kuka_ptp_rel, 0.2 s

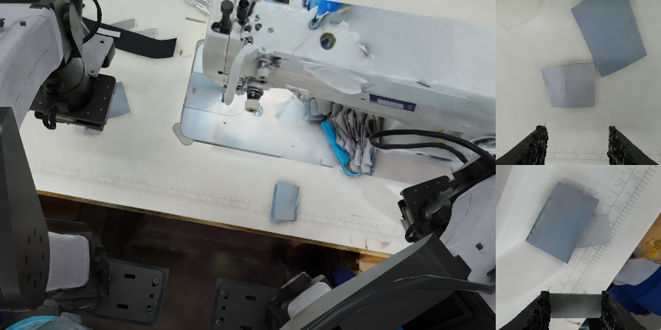R joints -44 78 43 -47 2 17, 158 -306 56, 6 -12 -99, -88 -47 1, 35. L joints 14 86 49 -53 -1 13, 224 197 52, 0 1 -100, 0 -100 -1, 42. Camera -3 -2 708, 30 -7 -95, 17 -98 12

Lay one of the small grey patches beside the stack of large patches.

R: PTP_REL {A1 1.88, A2 -1.01, A3 -0.90, A4 -0.51, A5 0.42, A6 3.81}
R: GRIP(31.8)
L: PTP_REL {A1 -1.52, A2 3.35, A3 -1.19, A4 4.40, A5 -1.22, A6 -3.80}
L: GRIP(37.5)
